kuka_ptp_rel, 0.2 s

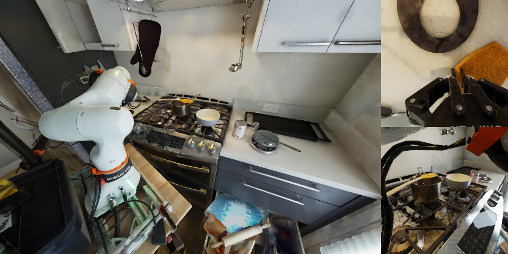R joints 48 74 36 -50 -26 130 -8, 299 787 28, -13 28 -95, -97 17 18, 13. Camera -13 -456 570, 58 56 -59, 68 -73 -2

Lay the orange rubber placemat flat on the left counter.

PTP_REL {A1 -0.23, A2 -0.43, A3 0.00, A4 -0.79, A5 0.00, A6 0.26, A7 0.18}
GRIP(39.5)
